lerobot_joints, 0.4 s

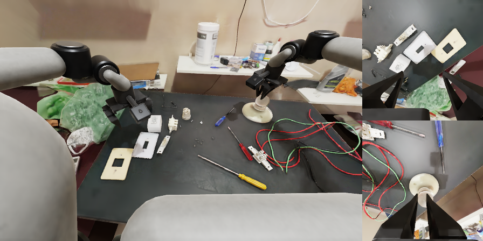R joints -64 54 -53 -83 -12 -13 -83, 555 -276 133, 1 1 -100, 87 50 1, 18. L joints -65 76 -63 -119 -12 -17 -77, 417 219 134, -1 0 -100, -64 77 1, 89. Torso joints 480. Base. Camera 66 60 487, 70 -1 -71, -1 -100 0
{"right_j1.pos": -64.4, "right_j2.pos": 54.0, "right_j3.pos": -53.4, "right_j4.pos": -82.5, "right_j5.pos": -12.3, "right_j6.pos": -13.5, "right_j7.pos": -82.9, "right_grip.pos": 20, "left_j1.pos": -65.4, "left_j2.pos": 76.4, "left_j3.pos": -62.6, "left_j4.pos": -119.1, "left_j5.pos": -12.1, "left_j6.pos": -17.0, "left_j7.pos": -77.4, "left_grip.pos": 99, "t1.pos": 480.0, "forward.pos": 0.0, "left.pos": 0.0, "turn_left.pos": 0.0}

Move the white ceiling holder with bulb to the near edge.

{"right_j1.pos": -65.4, "right_j2.pos": 50.8, "right_j3.pos": -53.7, "right_j4.pos": -74.1, "right_j5.pos": -12.2, "right_j6.pos": -13.4, "right_j7.pos": -83.7, "right_grip.pos": 58, "left_j1.pos": -65.4, "left_j2.pos": 76.4, "left_j3.pos": -62.6, "left_j4.pos": -119.1, "left_j5.pos": -12.1, "left_j6.pos": -17.0, "left_j7.pos": -77.4, "left_grip.pos": 99, "t1.pos": 480.0, "forward.pos": 0.0, "left.pos": 0.0, "turn_left.pos": 0.0}
